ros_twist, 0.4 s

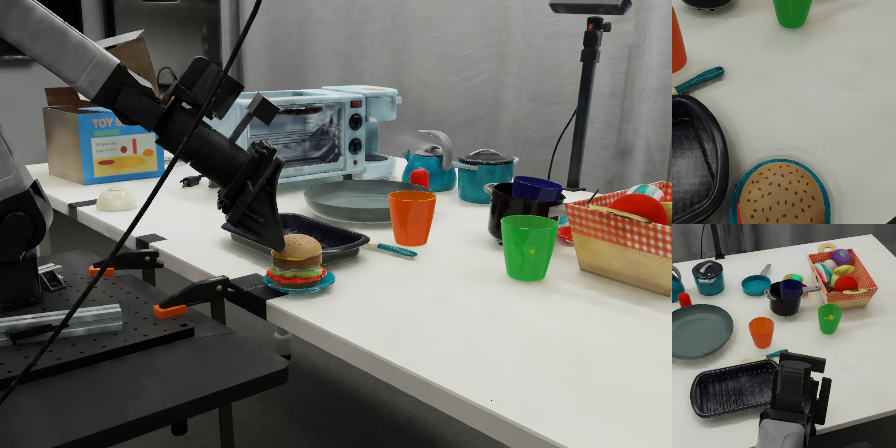R 290 -147 73, 69 -40 -60, -49 -87 0, 73. Camera -220 -892 328, 62 74 -26, 77 -64 0

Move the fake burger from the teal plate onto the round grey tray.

twist: {linear: {x: 0.022, y: -0.011, z: -0.026}, angular: {x: 0.00, y: 0.00, z: -0.01}}
gripper: {position: 0.073}
